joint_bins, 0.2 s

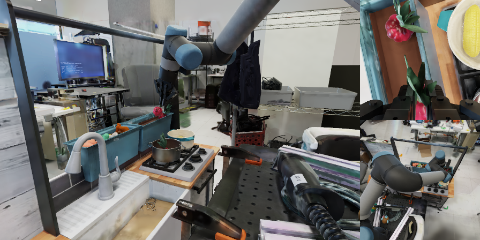R joints -218 -41 75 -148 -87 -294, 750 -398 359, 35 -21 -91, -90 18 -39, 8. Camera 274 355 502, 45 -86 -25, -89 -46 0

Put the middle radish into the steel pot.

128 127 130 127 128 128 1
